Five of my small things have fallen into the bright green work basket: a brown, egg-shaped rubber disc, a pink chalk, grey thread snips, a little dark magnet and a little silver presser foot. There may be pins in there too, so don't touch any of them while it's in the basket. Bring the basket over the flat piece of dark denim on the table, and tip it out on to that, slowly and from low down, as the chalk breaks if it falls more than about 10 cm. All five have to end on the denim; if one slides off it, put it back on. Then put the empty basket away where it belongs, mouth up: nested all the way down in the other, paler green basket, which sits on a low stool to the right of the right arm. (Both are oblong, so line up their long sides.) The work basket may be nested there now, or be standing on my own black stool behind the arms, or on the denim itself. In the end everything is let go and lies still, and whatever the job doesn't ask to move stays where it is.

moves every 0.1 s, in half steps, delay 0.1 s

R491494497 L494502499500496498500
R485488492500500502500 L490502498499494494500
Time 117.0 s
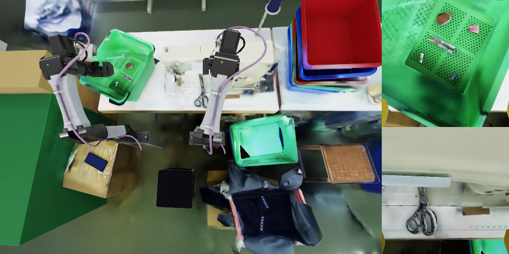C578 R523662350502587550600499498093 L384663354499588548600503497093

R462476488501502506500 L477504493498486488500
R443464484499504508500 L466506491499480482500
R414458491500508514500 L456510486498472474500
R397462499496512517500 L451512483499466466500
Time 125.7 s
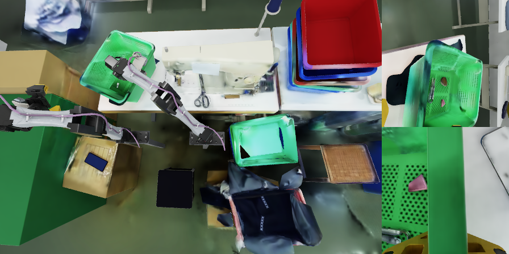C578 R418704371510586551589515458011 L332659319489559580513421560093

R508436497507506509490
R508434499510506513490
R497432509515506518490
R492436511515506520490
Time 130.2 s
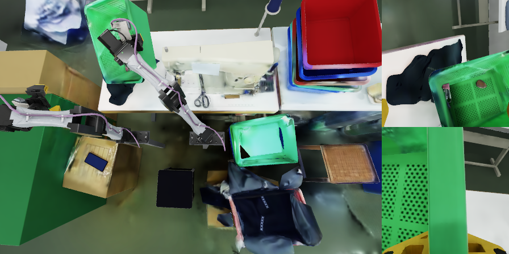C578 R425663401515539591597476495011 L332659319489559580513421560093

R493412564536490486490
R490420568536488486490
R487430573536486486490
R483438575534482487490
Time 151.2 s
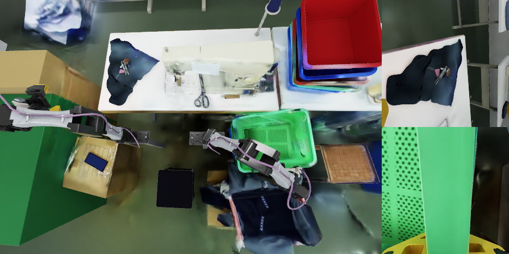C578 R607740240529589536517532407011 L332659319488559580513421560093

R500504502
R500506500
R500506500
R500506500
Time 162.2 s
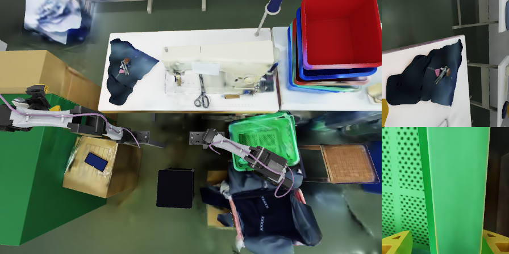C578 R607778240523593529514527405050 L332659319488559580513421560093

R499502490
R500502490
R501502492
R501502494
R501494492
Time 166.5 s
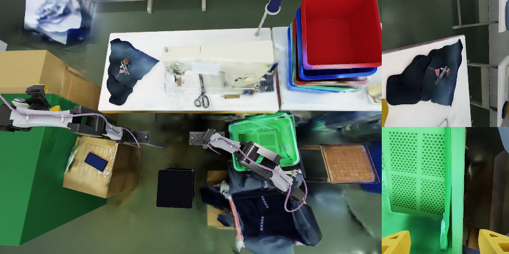C578 R603746234524592530515527405051 L332659319488559580513421560093

hold
hold
hold
hold
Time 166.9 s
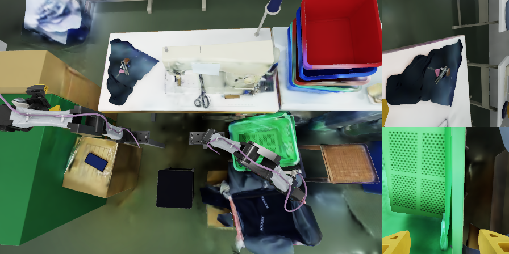C578 R603746234524592530515527405051 L332659319488559580513421560093

done
